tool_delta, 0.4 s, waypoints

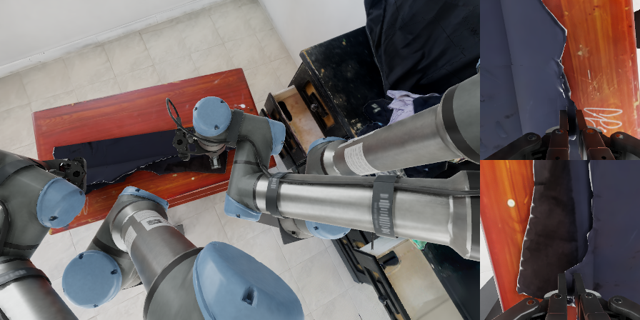R -12 717 187, -1 100 1, -19 -1 98, 9. L -391 693 71, 0 100 0, 13 0 -99, 9. Camera 769, 11 97 23, 99 -11 0

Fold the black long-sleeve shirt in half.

R499494514500500500491 L502513526500500501491
